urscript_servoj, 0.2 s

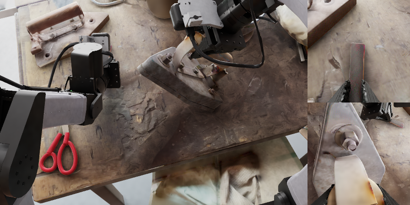R joints 1 95 85 -69 -35 -87, 332 -138 193, 15 57 -81, 99 -5 15, 39. L joints -24 118 55 26 -9 -4, 466 55 21, 78 -20 -59, -26 -96 -2, 15. Camera -21 -6 715, 44 -4 -90, -25 -97 -8
servoj([0.0134, 1.6499, 1.4784, -1.2086, -0.6077, -1.5105]) # right
rq_move(149) # right
servoj([-0.4246, 2.0575, 0.9562, 0.4624, -0.1538, -0.0713]) # left
rq_move(214) # left

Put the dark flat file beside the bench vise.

servoj([-0.0132, 1.6883, 1.4649, -1.1490, -0.6155, -1.4987]) # right
rq_move(255) # right
servoj([-0.4186, 2.0783, 0.9719, 0.5227, -0.1001, -0.0568]) # left
rq_move(255) # left
